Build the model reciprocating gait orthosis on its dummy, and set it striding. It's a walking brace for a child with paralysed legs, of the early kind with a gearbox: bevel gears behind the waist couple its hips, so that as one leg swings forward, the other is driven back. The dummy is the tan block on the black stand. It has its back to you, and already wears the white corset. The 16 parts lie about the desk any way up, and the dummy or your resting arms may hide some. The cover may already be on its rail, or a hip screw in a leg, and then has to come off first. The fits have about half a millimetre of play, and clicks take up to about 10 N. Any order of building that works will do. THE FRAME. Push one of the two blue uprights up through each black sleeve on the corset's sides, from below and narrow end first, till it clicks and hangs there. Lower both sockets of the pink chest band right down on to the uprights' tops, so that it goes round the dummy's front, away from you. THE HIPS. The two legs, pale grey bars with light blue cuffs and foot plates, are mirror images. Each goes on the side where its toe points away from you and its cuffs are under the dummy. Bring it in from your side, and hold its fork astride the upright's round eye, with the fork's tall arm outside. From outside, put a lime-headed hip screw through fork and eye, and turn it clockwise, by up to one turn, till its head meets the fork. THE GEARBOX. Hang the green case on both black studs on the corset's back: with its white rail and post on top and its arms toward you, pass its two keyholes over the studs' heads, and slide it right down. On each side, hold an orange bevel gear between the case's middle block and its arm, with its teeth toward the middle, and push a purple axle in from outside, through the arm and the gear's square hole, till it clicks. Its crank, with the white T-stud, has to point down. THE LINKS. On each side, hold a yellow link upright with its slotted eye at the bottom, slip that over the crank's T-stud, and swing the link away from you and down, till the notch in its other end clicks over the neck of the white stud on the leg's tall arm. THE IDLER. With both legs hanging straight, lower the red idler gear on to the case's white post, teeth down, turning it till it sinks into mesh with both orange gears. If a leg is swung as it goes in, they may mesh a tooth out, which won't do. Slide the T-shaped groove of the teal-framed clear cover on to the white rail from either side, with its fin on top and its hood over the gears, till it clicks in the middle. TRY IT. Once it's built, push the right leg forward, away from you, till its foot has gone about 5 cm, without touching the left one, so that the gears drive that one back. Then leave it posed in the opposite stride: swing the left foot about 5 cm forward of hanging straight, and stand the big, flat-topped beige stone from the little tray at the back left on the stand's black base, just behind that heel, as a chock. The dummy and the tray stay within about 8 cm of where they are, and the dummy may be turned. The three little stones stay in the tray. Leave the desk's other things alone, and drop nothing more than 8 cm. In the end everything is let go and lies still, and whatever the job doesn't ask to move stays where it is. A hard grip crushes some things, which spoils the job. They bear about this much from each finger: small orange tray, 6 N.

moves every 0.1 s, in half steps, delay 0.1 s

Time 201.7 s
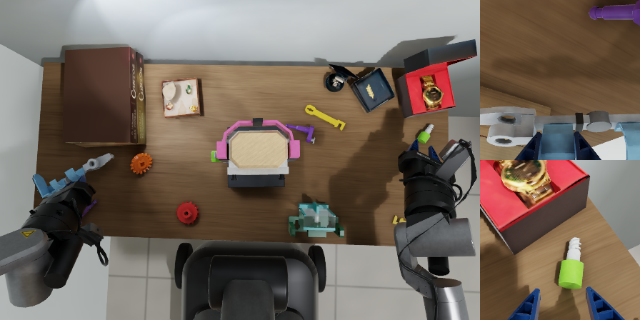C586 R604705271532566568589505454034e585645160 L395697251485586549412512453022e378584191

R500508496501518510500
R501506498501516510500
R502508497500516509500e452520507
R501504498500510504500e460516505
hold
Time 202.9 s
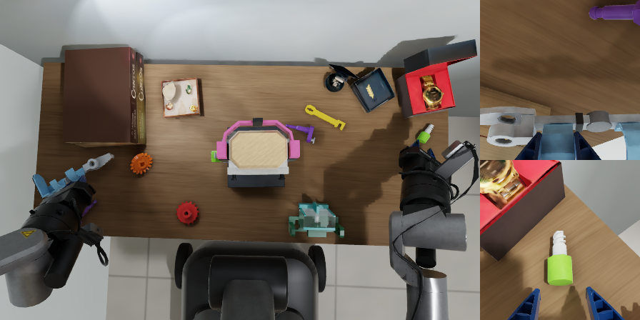C586 R606708272537569562581509442034e576650163 L395697251485586549412512453022e378584191

R501510510
R500508509
R501508507
R501506507e490504510
R502506508498500499500e490504510
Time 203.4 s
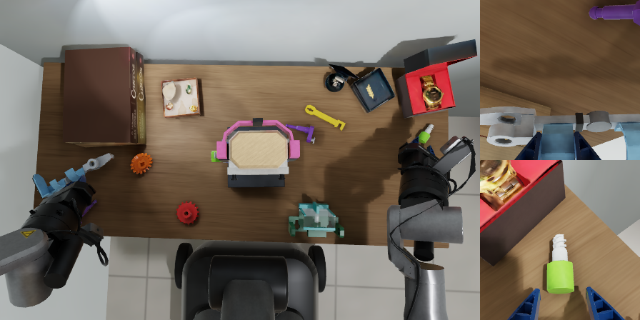C586 R607710273538569562581507442034e576650166 L395697251485586549412512453022e378584191

R502506508
R503506506
R503506506
R503506506
R505504507
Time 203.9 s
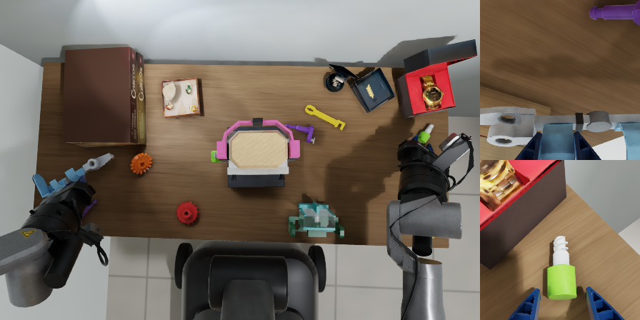C586 R607712275538569561581507441034e575651168 L395697251485586549412512453022e378584191

R505506507
R505506507
R505504507
R504502505
R502500504
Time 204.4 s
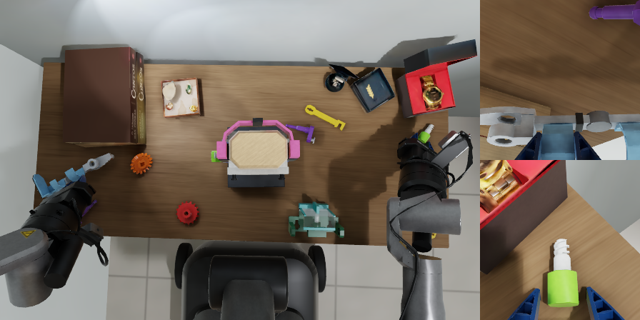C586 R608713276538569561581507441034e575651170 L395697251485586549412512453022e378584191

hold
R502498501499498497475
R502498501499498497475
R502498501500500500487
R500500500500500500489
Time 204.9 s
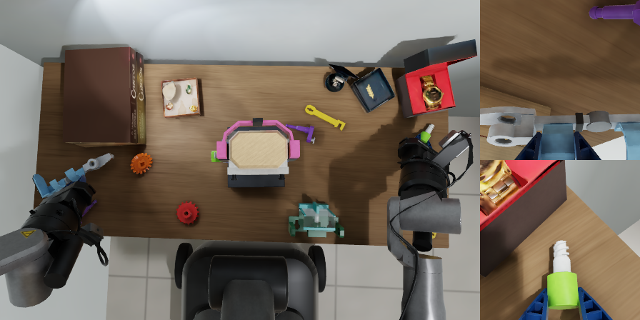C586 R608713276539569561581506442021e575651170 L395697251485586549412512453022e378584191

R499500502500500500489
R500500500500500500489
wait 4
R500488500
R500476500
R499478502
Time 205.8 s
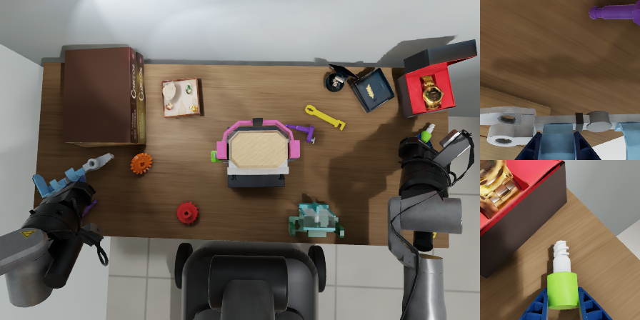C586 R608711277539569561581506442021e576651170 L395697251485586549412512453022e378584191

R500478500
R501474498
R503470499
R503476499
R503486499
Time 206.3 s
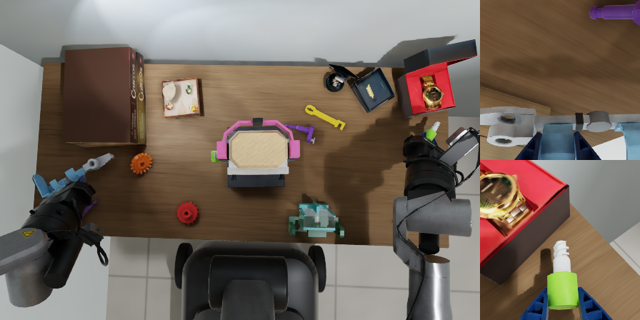C586 R608705277539569561581506442021e577650169 L395697251485586549412512453022e378584191

R503496499
hold
hold
R503488499503494495490e502498488
R500460500511476481490e512490459
R488424498520456465490e521478427
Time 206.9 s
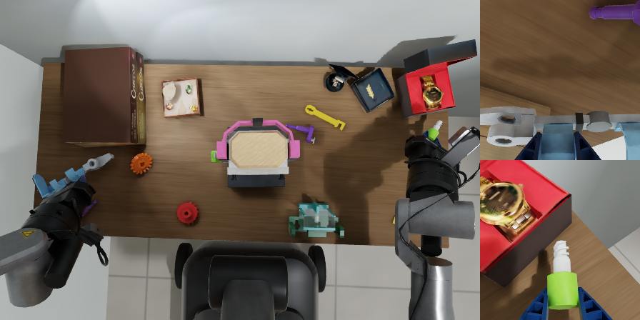C586 R608700278537564567586504449021e578648164 L395697251485586549412512453022e378584191

R466402487524444458490e524466405
R441398478524444458490e522458404
R434410474521452463490e517458418
R448444478513468477490e509470448
R480480486505488491490e504486477
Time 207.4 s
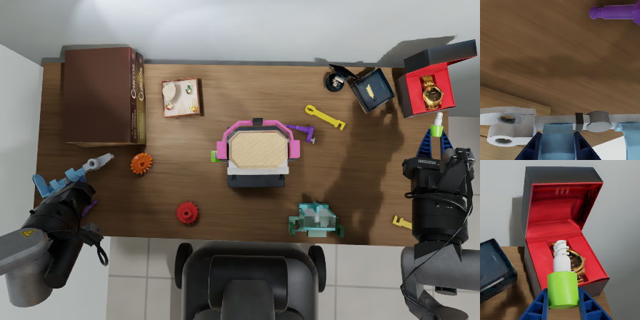C586 R595677275519538590597479488021e583642147 L395697251485586549412512453022e378584191

R496498495
hold
hold
hold
R495498502499498497490e502498501
R484494507501490489490e505498503
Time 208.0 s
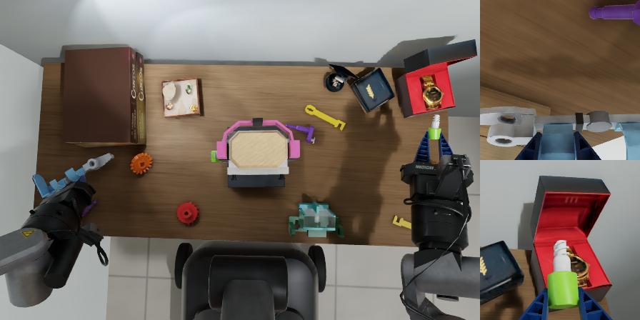C586 R595676274519538591597477490021e584640145 L395697251485586549412512453022e378584191

R470488517506478481490e509498505
R455484523510470471490e511498509
R441482526512464463490e514498512
R426480525515456458490e515498513
R416478519518452453490e517498514
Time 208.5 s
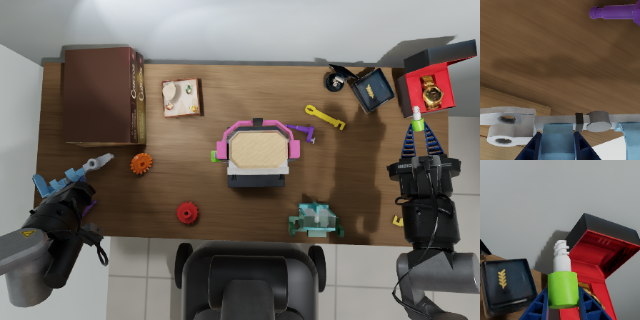C586 R581671279499526597585449514021e586639147 L395697251485586549412512453022e378584191

R407478509524452449490e519496515
R399480500527450449490e519496515
R397488487527448449490e521494516
R398488477532450452490e522494517
R403492464535452455490e519494515
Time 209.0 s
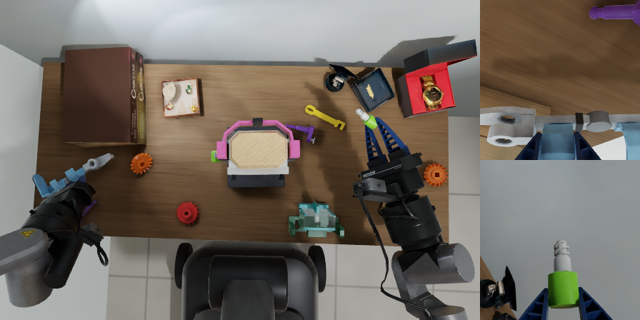C586 R555666278462509592539411524021e591638150 L395697251485586549412512453022e378584191

R410494456533456461490e517494514
R424498452532460463490e515494513
R435500452528466470490e512494511
R450502458524472477490e511496509
R464502466518480485490e508498507
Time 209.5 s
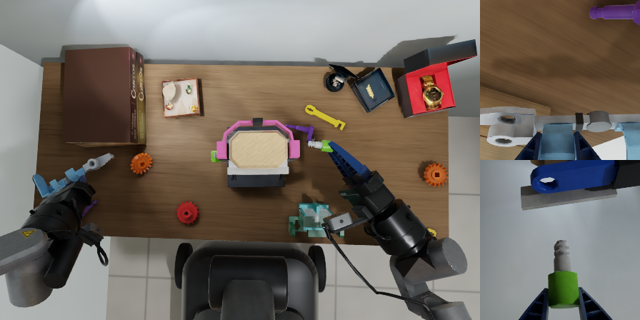C586 R535665265434501575504400504021e595637153 L395697251485586549412512453022e378584191

R481502480509490492490e504498505
R492502493504496498490e502500504
hold
hold
hold
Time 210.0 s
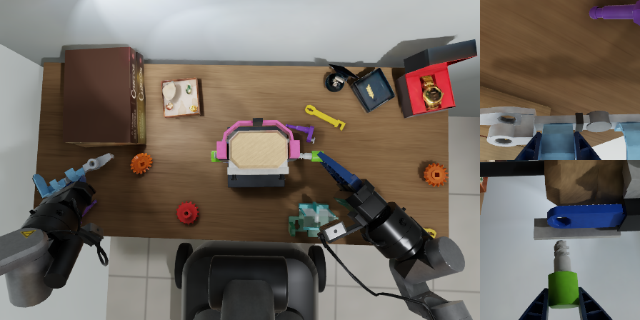C586 R533665263431500572500400500021e595637154 L395697251485586549412512453022e378582190

hold
L481466505506512510490
L464432512511524520490
L468422512515526522490
L483426509513528521490
L505432507513530517490
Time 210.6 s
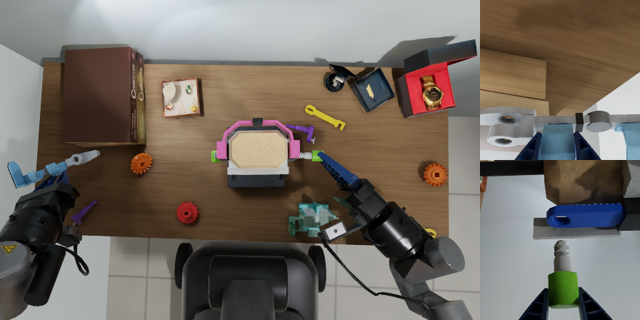C586 R533665263431500572500400500021e595637154 L390682254483578561404502472022e378573186

L520438509513532514490
L545458505509532505490
L561472502507530499490
L551484499504522498490
L553496496501518494490
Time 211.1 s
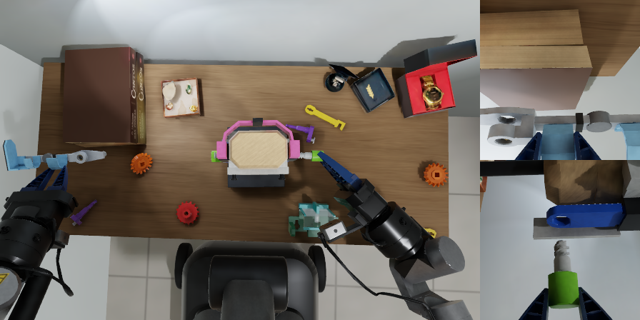C586 R533665263431500572500400500021e595637154 L401671256498571570400498499022e380566183

L566502494500518488490
L577504491499518486490
L547504494499512490490
L547508490498510487490
L561510489497512485490
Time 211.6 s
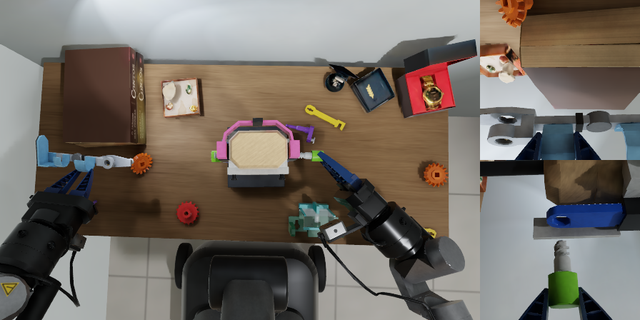C586 R533665263431500572500400500021e595637154 L415671255514570570401508512022e379567183

L573512484495514481490
L548506488496510486490
L546506487496508486490
L563510483494508483490
L575512478491510479490
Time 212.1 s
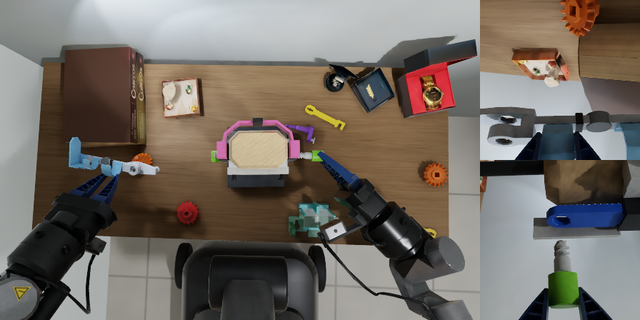C586 R533665263431500572500400500021e595637154 L430673252530570565405523520022e379570185

L547508485494508485490
L545506486494506485490
L560506479491506479490
L571506476491508476490
L569506475491508476490
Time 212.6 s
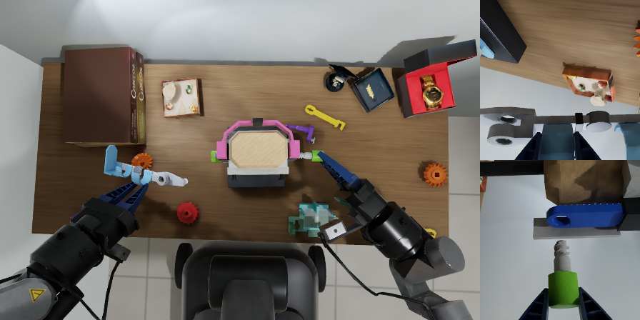C586 R533665263431500572500400500021e595637154 L446674247547567558412541524022e378576187

L570504473489506475490
L561504477490504478490
L563502478489504475490e497542494
L568500474487502474490e496546491
L552500477489500480490
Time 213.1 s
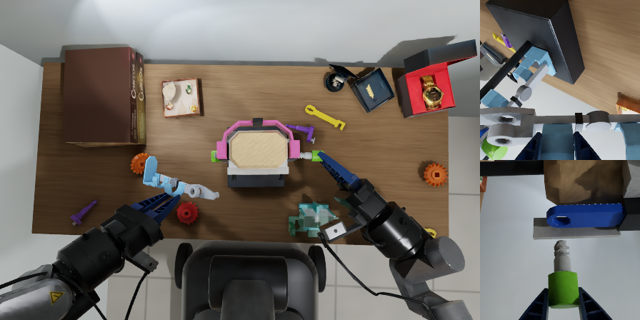C586 R533665263431500572500400500021e595637154 L462675241563560549424561522022e377585187

L556498479488500477490
L565496479486500472490
L549498482490500478490
L549498486487498479490
L563496485482496471490
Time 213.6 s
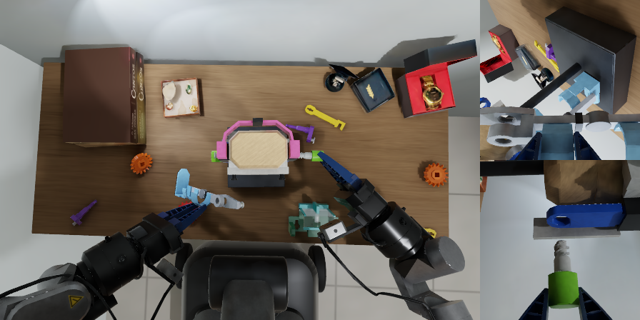C586 R533665263431500572500400500021e595637154 L476674236574551543439578513022e378596186

L545494489490498481490
L540498495490496481490
L555498497484494472490
L564498500481492469490
L562498508480488470490
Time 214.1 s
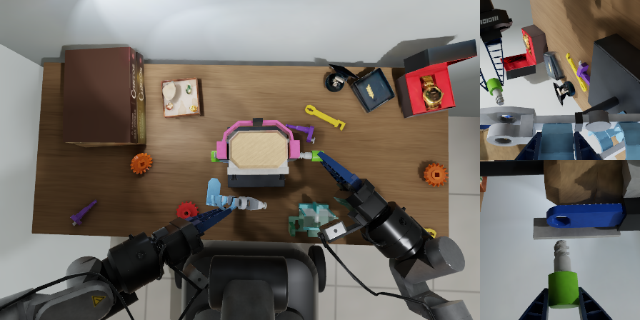C586 R533665263431500572500400500021e595637154 L490673235583538541459591498022e382610184

L558500515479488472490e533578478
L558502519478486469490e539576476
L551504524481486473490
L545502518483490477490
L536500518488492481490
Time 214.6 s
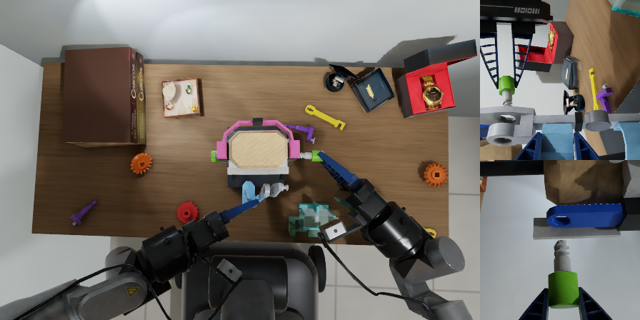C586 R533665263431500572500400500021e595637154 L504673240586525545485596477022e389626182

L521502507493498492490
L517502507495498493490
L518502508493496492490
L521500507493498492490
L517500507495498493490
